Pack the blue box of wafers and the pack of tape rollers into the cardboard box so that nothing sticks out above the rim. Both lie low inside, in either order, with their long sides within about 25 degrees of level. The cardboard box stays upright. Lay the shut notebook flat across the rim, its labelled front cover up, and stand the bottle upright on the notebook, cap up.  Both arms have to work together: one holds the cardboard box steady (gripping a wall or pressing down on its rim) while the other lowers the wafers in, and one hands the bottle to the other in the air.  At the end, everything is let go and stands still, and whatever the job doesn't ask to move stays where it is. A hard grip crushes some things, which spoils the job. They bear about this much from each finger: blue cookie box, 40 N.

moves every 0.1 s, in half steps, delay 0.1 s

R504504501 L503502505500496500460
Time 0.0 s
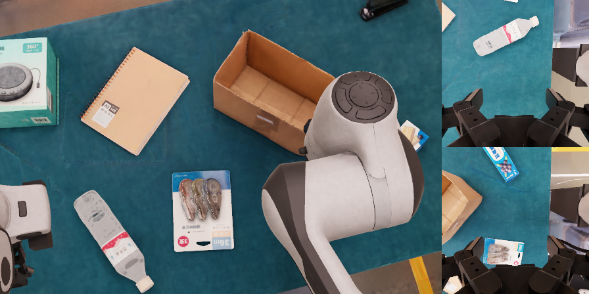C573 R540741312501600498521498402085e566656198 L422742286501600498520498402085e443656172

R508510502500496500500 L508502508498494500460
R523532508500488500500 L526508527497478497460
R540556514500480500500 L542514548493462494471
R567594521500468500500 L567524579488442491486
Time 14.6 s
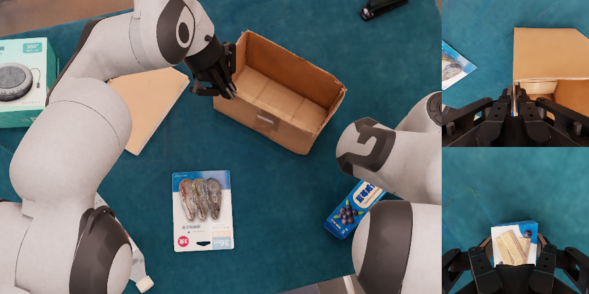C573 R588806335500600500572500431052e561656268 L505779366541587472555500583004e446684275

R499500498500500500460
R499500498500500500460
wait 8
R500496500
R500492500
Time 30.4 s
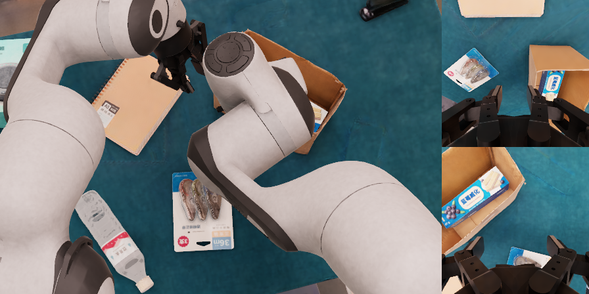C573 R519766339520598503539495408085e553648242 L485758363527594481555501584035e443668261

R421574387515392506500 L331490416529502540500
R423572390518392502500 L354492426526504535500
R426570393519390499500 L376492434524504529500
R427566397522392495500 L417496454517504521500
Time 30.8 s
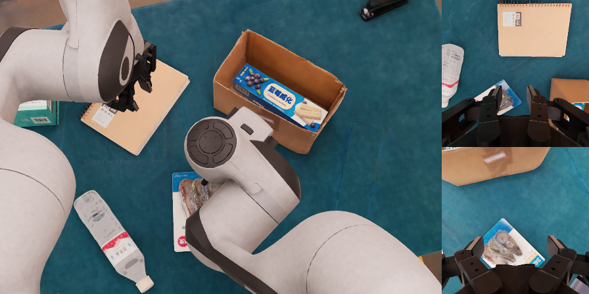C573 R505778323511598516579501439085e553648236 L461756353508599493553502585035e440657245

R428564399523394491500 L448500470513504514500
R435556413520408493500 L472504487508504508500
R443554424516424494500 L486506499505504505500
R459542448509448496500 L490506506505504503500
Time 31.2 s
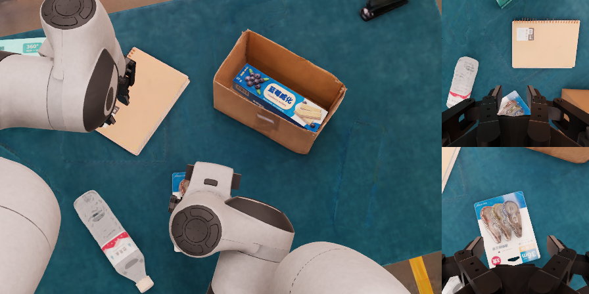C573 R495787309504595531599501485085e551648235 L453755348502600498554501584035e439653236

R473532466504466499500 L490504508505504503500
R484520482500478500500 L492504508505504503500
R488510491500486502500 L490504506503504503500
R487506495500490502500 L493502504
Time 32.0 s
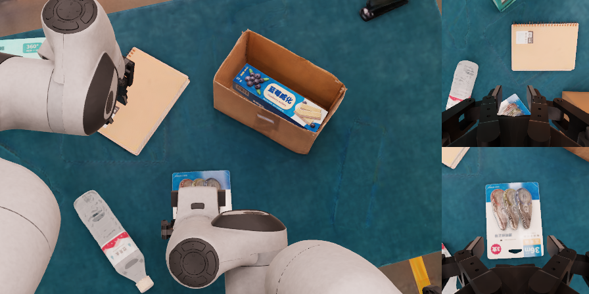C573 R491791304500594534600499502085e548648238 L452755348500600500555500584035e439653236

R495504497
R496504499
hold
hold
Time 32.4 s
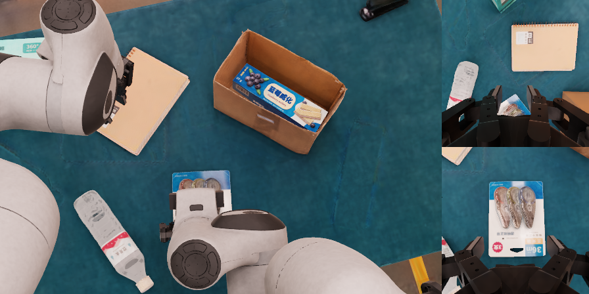C573 R490792304499594534600500505085e548649239 L452755348500600500555500583035e439653236

hold
hold
hold
hold
R502506500
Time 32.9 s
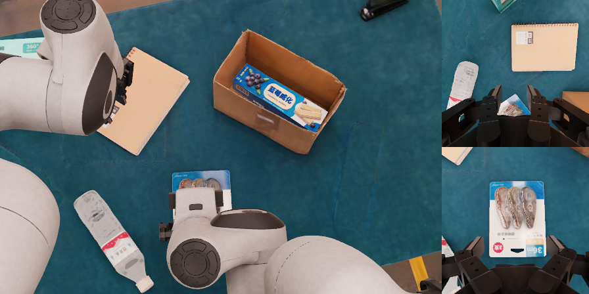C573 R490792304498594534600500505085e547649240 L452755348500600500555500583035e439653236

R503512503
R503536511
R504558517
R500554515
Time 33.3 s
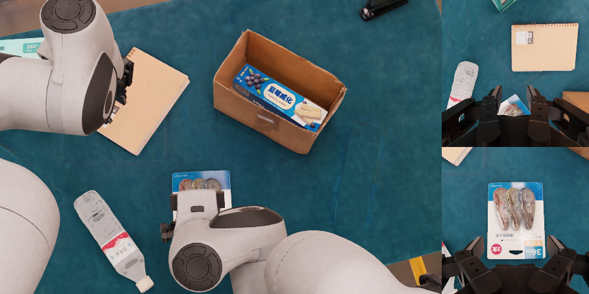C573 R491794305499593536600500505085e547649242 L452755348500600500555500583035e439653236

R496560517494502500500
R491556518
R493550521
R499538518
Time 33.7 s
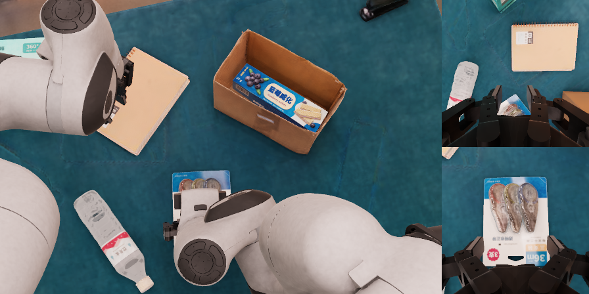C573 R491802306497594534600501505085e545652255 L452755348500600500555500583035e439653236

R501534519
R503528519
R505524520
R506524518
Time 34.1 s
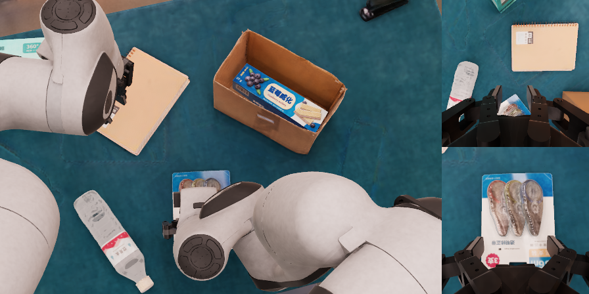C573 R490806307497594533600502505085e543655262 L452755348500600500555500583035e439653236

R506522518
R506518516
R505518514
R507518514
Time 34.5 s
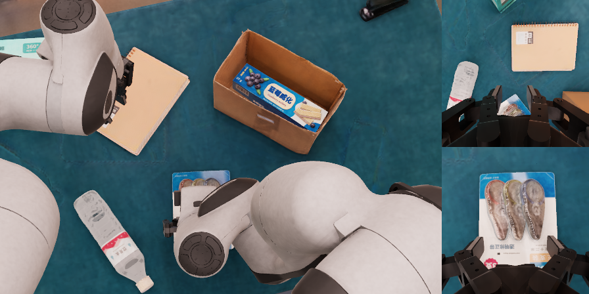C573 R490809308497594533600502505085e543656266 L452755348500600500555500583035e439653236

R507512514
R505508512
R505504512
R506502510
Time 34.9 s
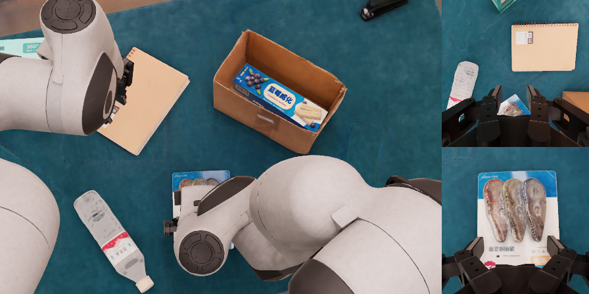C573 R490811309497595533600502504085e542657268 L452755348500600500555500583035e439653236

R508502510
R508502510
R506502508
R501502504
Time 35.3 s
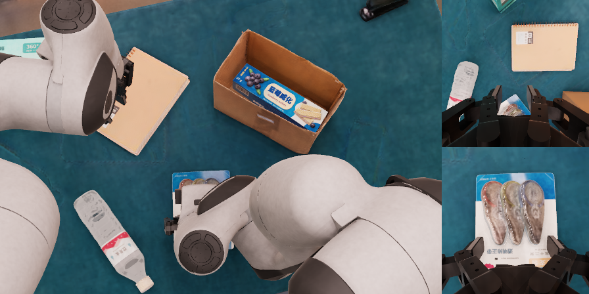C573 R491811310498594533600501504085e542657268 L452755348500600500555500583035e439653236

hold
hold
hold
hold
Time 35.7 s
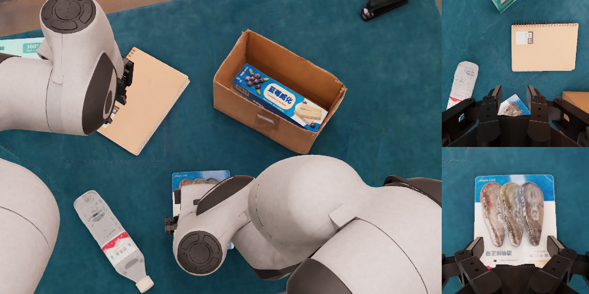C573 R491811310499594534600500505085e542658268 L452755348500600500555500583035e439653236

hold
hold
hold
R500500500500500500460
R500500498500500500460
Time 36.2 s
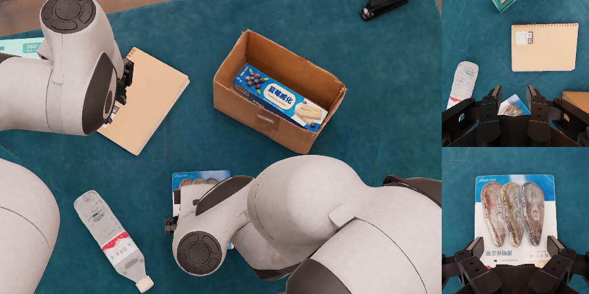C573 R491811310499594534600500505084e542658268 L452755348500600500555500583035e439653236

R500500498500500500460
R500500498500500500460
R500500498500500500460
R500500498500500500460
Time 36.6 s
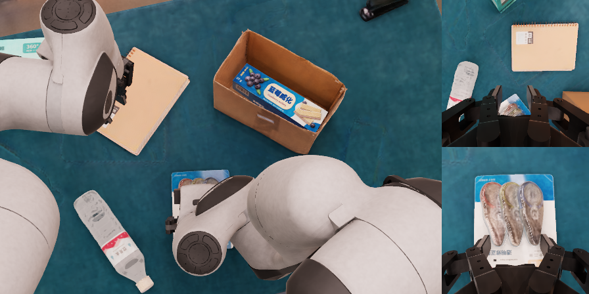C573 R490811310499594534600500505066e542658268 L452755348500600500555500583035e439653236

R500500498500500500460
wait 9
R500498498
R500492498
R500486498
R500476498
R500464498
R502448499
R504432499500500500490
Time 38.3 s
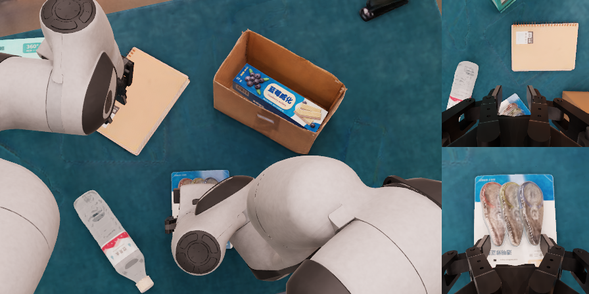C573 R490811310499594534600500504066e542657267 L452755348500600500555500583035e439653236

R508416502500504502490
R512404503501506504490
R518396509498512508490
R524392512498518510490
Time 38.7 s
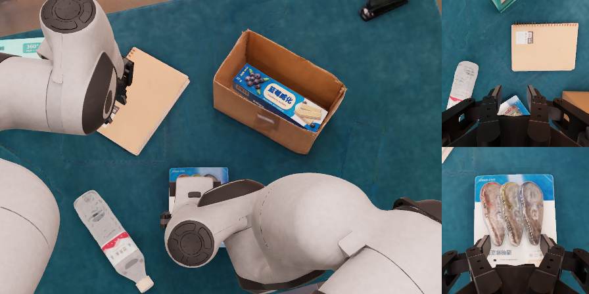C573 R489803311500595531600500500066e544654259 L452755348500600500555500583035e439653236

R530386520497528514490
R533382525496534516490
R532376529493542519490
R536372530491548518490
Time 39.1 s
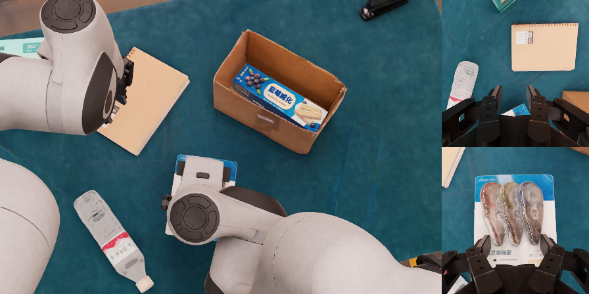C573 R491791314500597526599505484066e547649244 L452755348500600500555500583035e439653236

R533372531491550518490
R529374532489550518490
R524376535487550519490
R522378536487552519490
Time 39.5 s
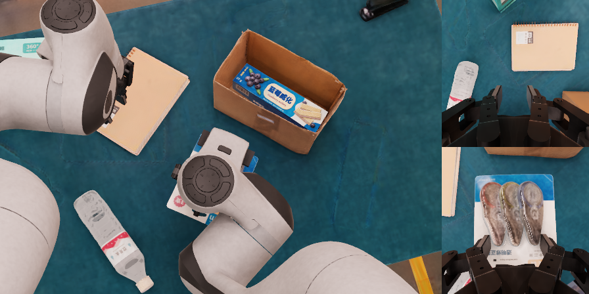C573 R496775318500598520590509457066e554648230 L452755348500600500555500583035e439653236

R519382538485554519490
R517384537485556519490
R519392540483556516490
R523398547483556516490
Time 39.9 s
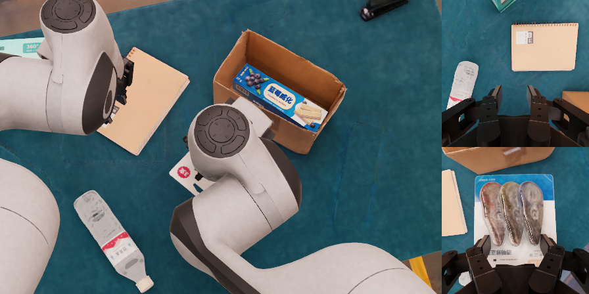C573 R500760323499599512573509433066e558648225 L452755348500600500555500583035e439653236

R528412554482558516490
R532424562482558516490
R535442573482558514490
R535460583480556514490
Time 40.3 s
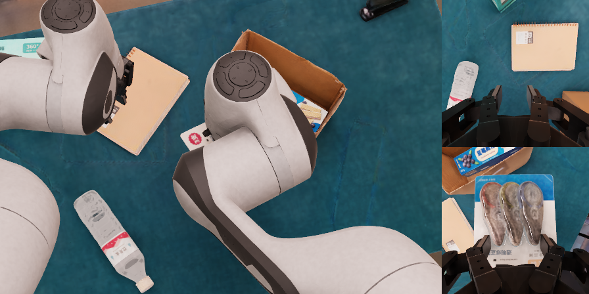C573 R505748330498600505550505413066e559648226 L452755348500600500555500583035e439653236

R537478592479556511490
R537490600479556511490
R538498604479556511490
R538500604479556509490
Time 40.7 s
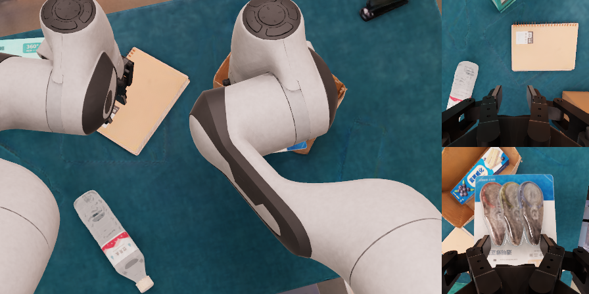C573 R513745341497600497522498402066e556648235 L452755348500600500555500583035e439653236

R538502604477556509490
R536504602478556507490
R533506599480554507490
R531510597482552506490
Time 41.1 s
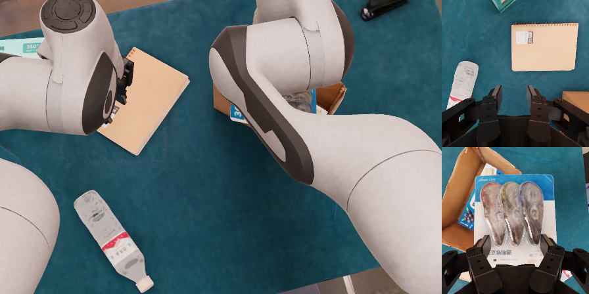C573 R522748354496599487492487401066e554650250 L452755348500600500555500583035e439653236

R525508587484546506490
R521506580486540507490
R512500565490530508490
R507494553494524509490
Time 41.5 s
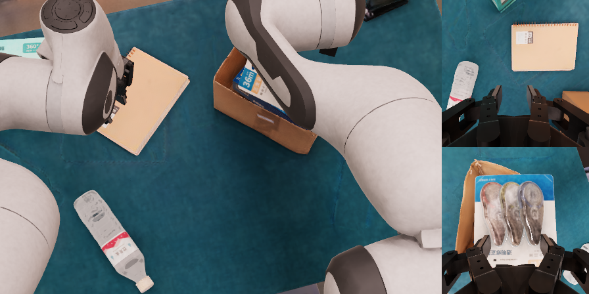C573 R528752364495598480468480407066e552654264 L452755348500600500555500583035e439653236

R500488539496516509490
R497482528497510512490
R493478519499506512490
R492478516501504513490
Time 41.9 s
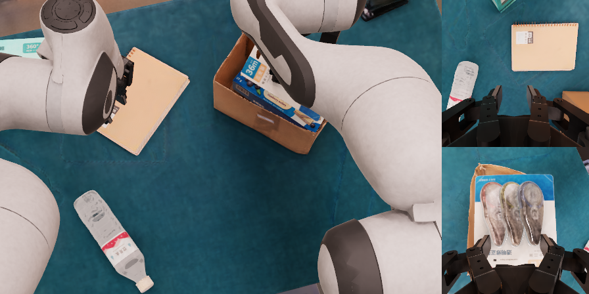C573 R529754369495597477461477411066e552657270 L452755348500600500555500583035e439653236

R493478513503502513490
R493480513503502513490
R493480513503502513490
R497482512504500509490
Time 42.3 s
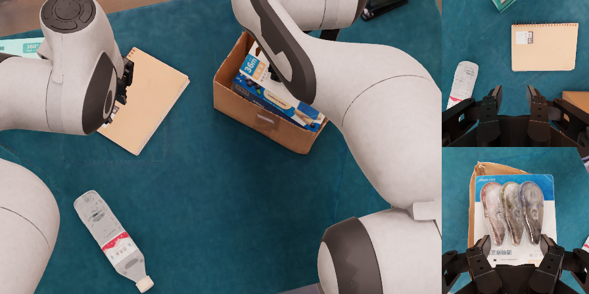C573 R529753369493597477459476412066e552657270 L452755348500600500555500583035e439653236

R500486506502498507490
R500492502
R499496498
R499500496
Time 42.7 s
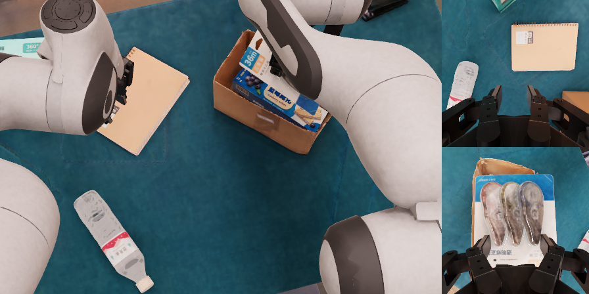C573 R528751371489597478460476412066e552657270 L452755348500600500555500583035e439653236

R499500496
R501500496
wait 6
R498500500499498504490
R496498501496496507490
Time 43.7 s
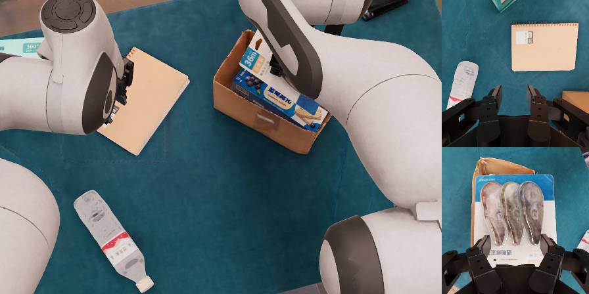C573 R528751371489597478461476411066e552657270 L452755348500600500555500583035e439653236

R488496507490488522490
R481494518485484535490
R482500531483482543490
R483510541484482546490
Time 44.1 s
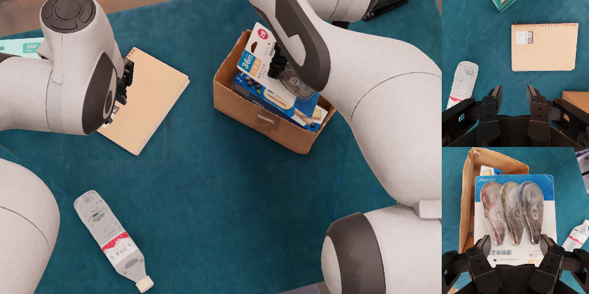C573 R526750369479594473469467411066e553658272 L452755348500600500555500583035e439653236

R490538541487486534490
R494558532493490521490
R495574521496496509490
R495578511
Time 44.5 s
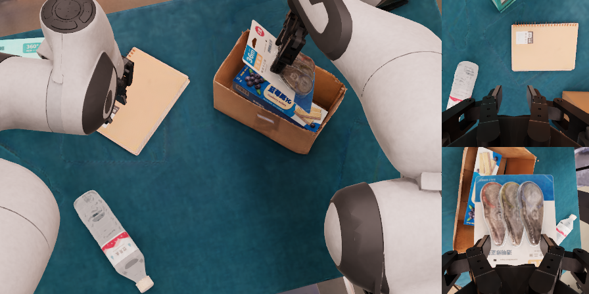C573 R526753371466587465482458411066e555662279 L452755348500600500555500583035e439653236

R498578510
R502580507
R505576505506504500490
R505570503509508498490
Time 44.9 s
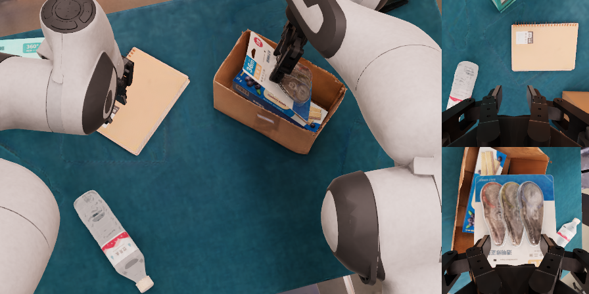C573 R526763371465587464483456412066e555665283 L452755348500600500555500583035e439653236

R505564503511510499490
R504558501511510497490
R504552499511510497490
R503546497509510496490
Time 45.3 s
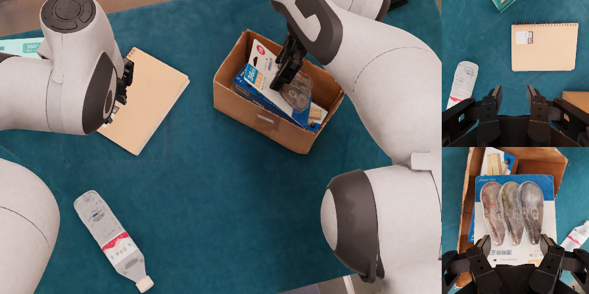C573 R528772372465588468479460411066e555665283 L452755348500600500555500583035e439653236

R501534496509508498490
R499524498507506498490
R496512499507504498490
R494506499504504499490
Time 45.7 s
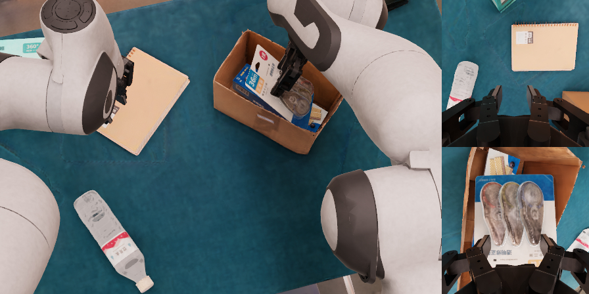C573 R529777371466589471476462411066e555665283 L452755348500600500555500583035e439653236

R494502500
R494502500
R494504500
R494504500
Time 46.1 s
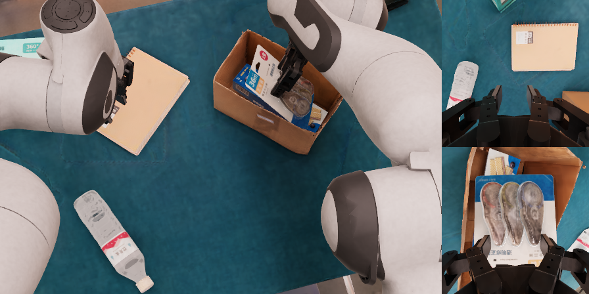C573 R529777371465590472475462411066e555665283 L452755348500600500555500583035e439653236

R494504500
R496502499
hold
hold
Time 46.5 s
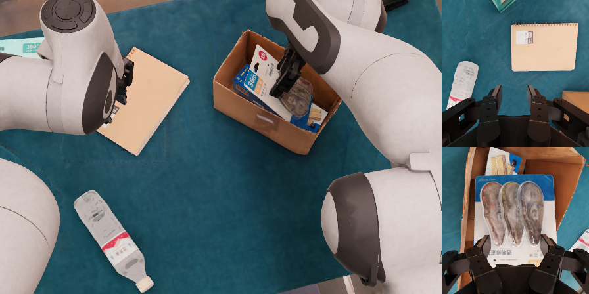C573 R528778371465590473475464410066e555664282 L452755348500600500555500583035e439653236

hold
hold
hold
R498502500500500500514
R498500500500500500512
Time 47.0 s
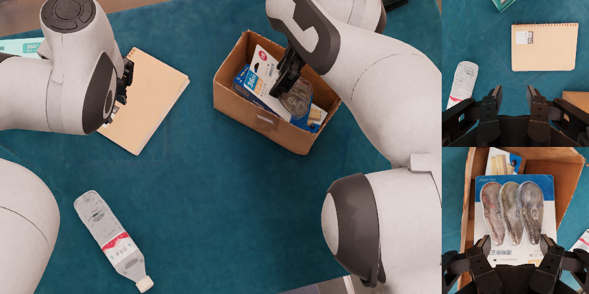C573 R528778371465590474475464410066e555664282 L452755348500600500555500583035e439653236

R500500500500500500512
R500500500500500500508
hold
R503502503
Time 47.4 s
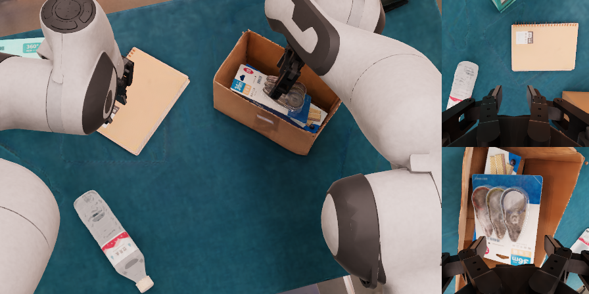C573 R528778371465590473474464410078e555664282 L452755348500600500555500583035e439653236

R503502503
R503502503
R503502503
R503502503
R503502503
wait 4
R503496503
R503490503
R507468506
R509446506
R507426506506498491500
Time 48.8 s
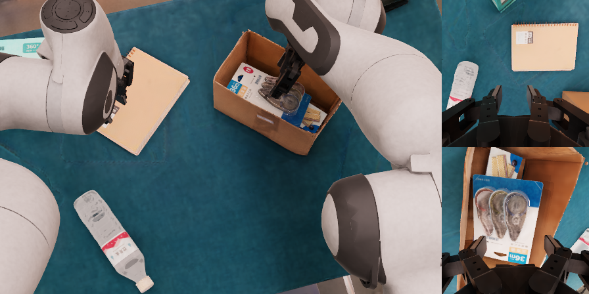C573 R528777371465590474474464410078e555663281 L452755348500600500555500583035e439653236

R500412500510496484500
R494412490518494471500
R486420482524494461500
R485444478521494464500
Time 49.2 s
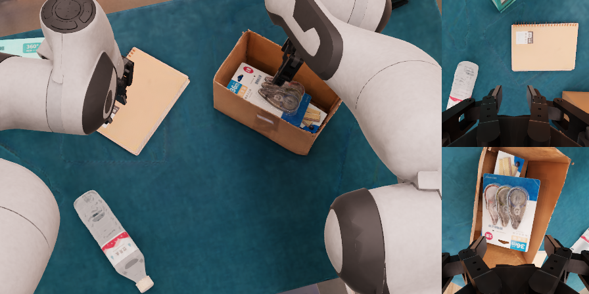C573 R529766374471594481473473408078e555660276 L452755348500600500555500583035e439653236

R486466476518496471500
R498486477509496482500
R508500484505498487500
R513504491502500490500
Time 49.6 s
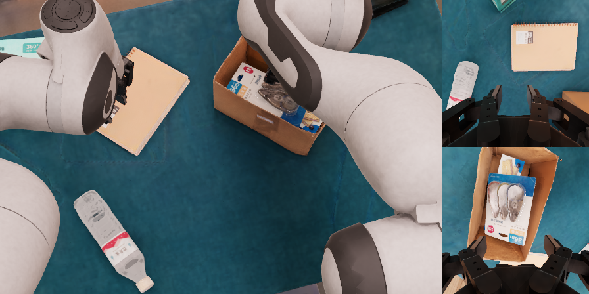C573 R525759372482598488472484405078e553656268 L452755348500600500555500583035e439653236

R512504493502500490500
R510502492501500490500
R510500494500498492500
R504498493500498494500
